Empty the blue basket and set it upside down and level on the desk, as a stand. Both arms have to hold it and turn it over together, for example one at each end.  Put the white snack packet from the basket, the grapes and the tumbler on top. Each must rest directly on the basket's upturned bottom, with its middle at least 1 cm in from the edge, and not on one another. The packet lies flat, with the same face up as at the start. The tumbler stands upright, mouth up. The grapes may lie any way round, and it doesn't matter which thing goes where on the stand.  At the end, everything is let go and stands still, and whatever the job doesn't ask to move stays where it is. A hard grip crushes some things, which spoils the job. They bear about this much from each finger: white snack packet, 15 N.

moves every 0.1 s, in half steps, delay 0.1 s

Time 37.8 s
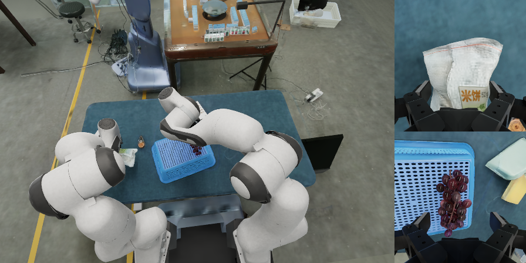C561 R494735373528596496591475533085e548628290 L382765357476597497520508598080e427624281

R618510449499520512500 L590442505501536498500
R621512449501522513500 L598440505500542500500
R621512446499522512500 L604450507500542500500
R618512447499522512500 L606462507498542499500
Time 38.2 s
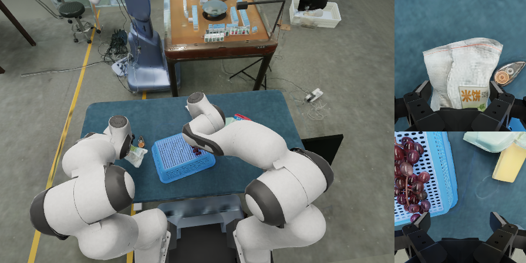C561 R518737363520598491597482518085e556621275 L402753359476597504548508587080e436619268

R619514448498522511500 L611482507498542499500
R619516448498520511500 L614490509500542500500
R619516448498520511500 L617496509501542498500
R618516449498522511500 L617496509501542498500
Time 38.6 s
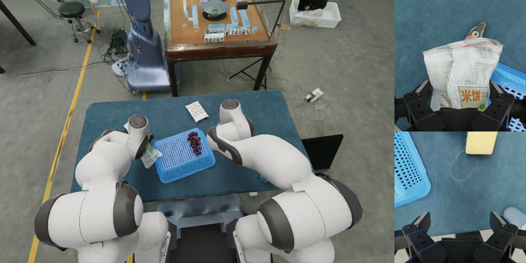C561 R545740352510599487599490501085e561618260 L426748361479597511574509567080e442618261

R620516451496522509500 L607502509501540498500
R620516451496522509500 L601506510500536500500
R620514451496522509500 L577520508501526498500
R621514449496522509500 L555530508501518498500
